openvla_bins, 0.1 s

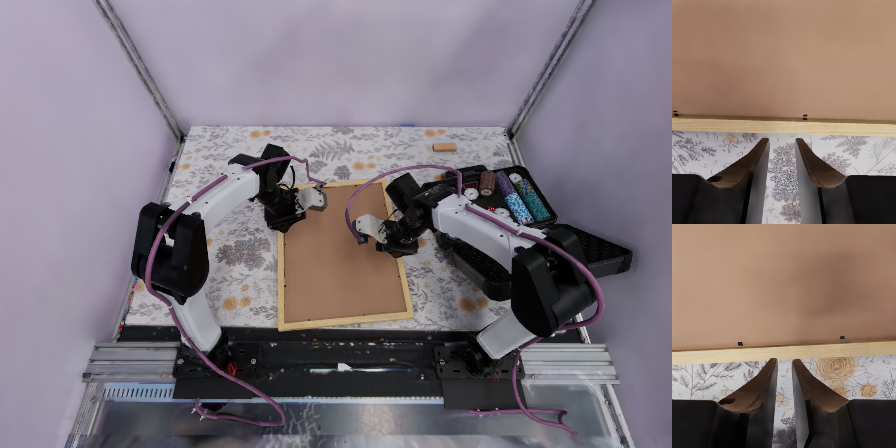R 150 73 860, -36 47 81, -4 -87 49, 13. L -134 4 899, 36 44 83, 12 86 -50, 20. Camera 854, -2 -51 -86

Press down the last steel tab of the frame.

129 122 129 129 130 128 58 128 129 128 127 128 128 58
